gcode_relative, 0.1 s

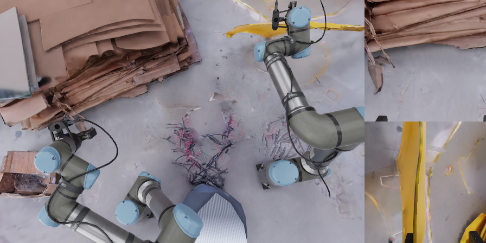R 703 -624 320, 53 -30 -80, 79 -17 59, 55. L 375 436 428, 51 1 -86, 1 -100 -1, 88. Camera 46 -30 1387, 26 4 -96, -24 -97 -10

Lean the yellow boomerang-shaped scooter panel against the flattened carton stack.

T1 G91 G1 X8.2 Y-1.6 Z2.0 A0.7 B1.4 C0.2 S55.1
